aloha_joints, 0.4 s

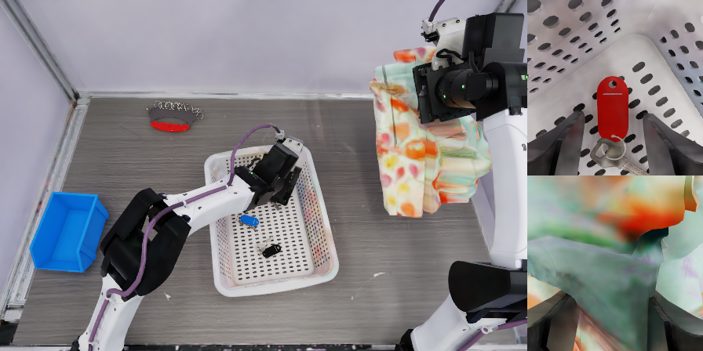R joints -1 104 127 -69 4 -17, 431 -336 328, 68 -8 -73, 15 -96 24, 44. L joints -43 130 93 -14 -11 -13, 417 -50 21, 58 -28 -77, -44 -90 0, 46. Camera -11 -2 841, 49 -1 -87, 0 -100 1
[-0.751, 2.270, 1.629, -0.252, -0.190, -0.226, 0.51, -0.021, 1.820, 2.213, -1.211, 0.072, -0.290, 0.49]

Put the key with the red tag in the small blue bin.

[-0.749, 2.273, 1.636, -0.266, -0.187, -0.223, 0.30, -0.021, 1.820, 2.213, -1.211, 0.071, -0.290, 0.00]
